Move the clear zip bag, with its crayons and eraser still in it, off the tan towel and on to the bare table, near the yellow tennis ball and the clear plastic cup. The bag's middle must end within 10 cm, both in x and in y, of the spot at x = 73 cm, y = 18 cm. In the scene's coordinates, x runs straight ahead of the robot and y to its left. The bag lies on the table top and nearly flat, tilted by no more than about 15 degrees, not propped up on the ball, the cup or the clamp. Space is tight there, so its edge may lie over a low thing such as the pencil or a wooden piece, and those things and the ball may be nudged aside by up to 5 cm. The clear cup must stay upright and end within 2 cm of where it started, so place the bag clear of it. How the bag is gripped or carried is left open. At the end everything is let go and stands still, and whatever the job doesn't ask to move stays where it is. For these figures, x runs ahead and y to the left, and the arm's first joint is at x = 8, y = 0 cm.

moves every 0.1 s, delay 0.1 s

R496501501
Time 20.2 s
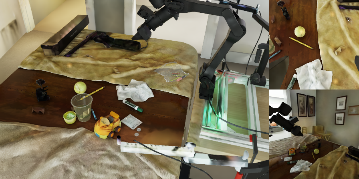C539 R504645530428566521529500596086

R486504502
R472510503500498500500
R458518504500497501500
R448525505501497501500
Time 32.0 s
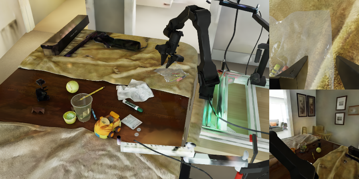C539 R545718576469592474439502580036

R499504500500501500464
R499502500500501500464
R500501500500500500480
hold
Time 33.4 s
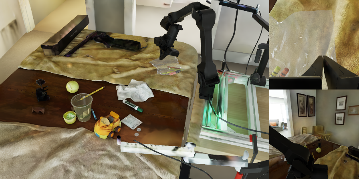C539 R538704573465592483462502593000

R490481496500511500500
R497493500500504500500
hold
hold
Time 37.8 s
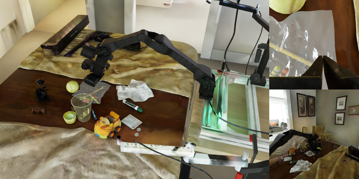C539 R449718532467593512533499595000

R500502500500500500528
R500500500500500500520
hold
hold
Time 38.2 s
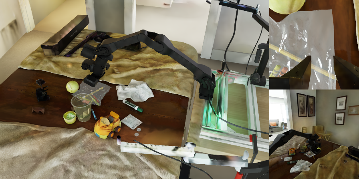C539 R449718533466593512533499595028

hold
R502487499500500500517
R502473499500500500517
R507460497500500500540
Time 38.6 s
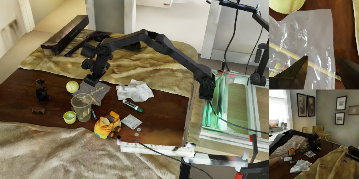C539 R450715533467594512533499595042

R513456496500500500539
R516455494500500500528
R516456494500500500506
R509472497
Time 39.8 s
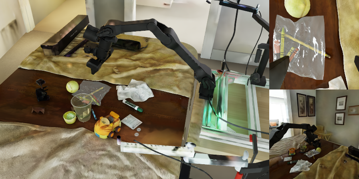C539 R456693530467593512532499595086

hold
hold
hold
hold
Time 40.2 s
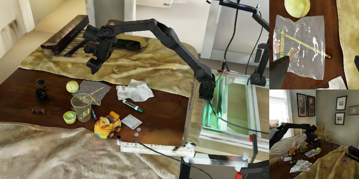C539 R456693530467593512532499595086

hold
hold
hold
hold
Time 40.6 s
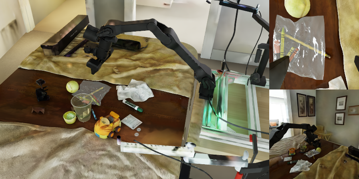C539 R456693530467593512532499595086

done
